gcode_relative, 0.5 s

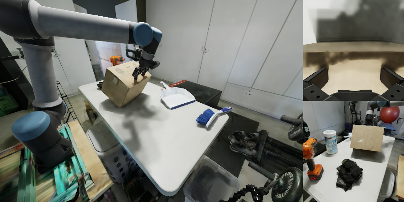R 564 -23 192, -13 42 -90, -95 -30 0, 85. Camera 138 -602 447, 58 62 -53, 72 -69 -2

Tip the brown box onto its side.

G91 G1 X7.7 Y-25.4 Z-11.6 A1.3 B0.2 C0.0 S85.0
